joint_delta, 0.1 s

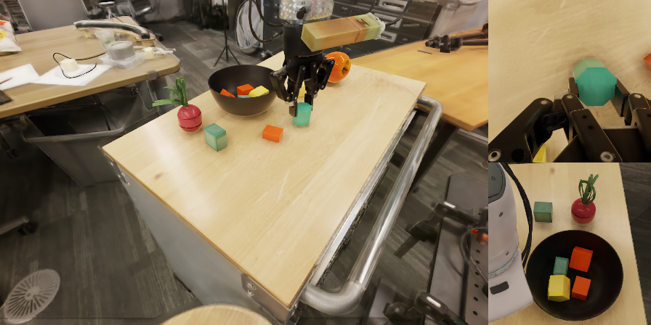R joints -3 16 -1 -118 2 126 19, 550 -29 35, -13 3 -99, 40 92 -2, 37. Camera 359 392 313, 46 -54 -70, -78 -63 -2

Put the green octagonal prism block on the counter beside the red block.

R499491500480499525495520
